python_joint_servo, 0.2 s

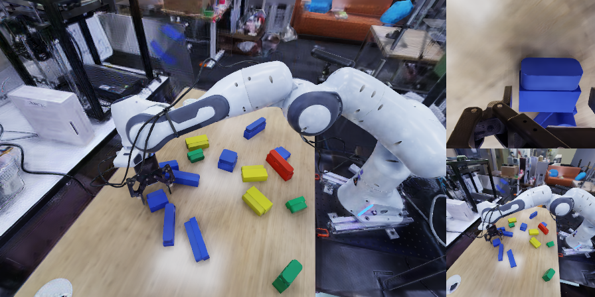R joints -3 66 18 -49 4 102 -124, 718 157 30, -26 31 -92, -78 -62 1, 83. Camera 467 513 693, 7 -69 -72, -98 -16 5
arm.servo_j([-0.050, 1.152, 0.308, -0.862, 0.075, 1.776, -2.162])
arm.gripper.move(0.083)

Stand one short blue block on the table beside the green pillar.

arm.servo_j([-0.055, 1.138, 0.315, -0.910, 0.084, 1.828, -2.166])
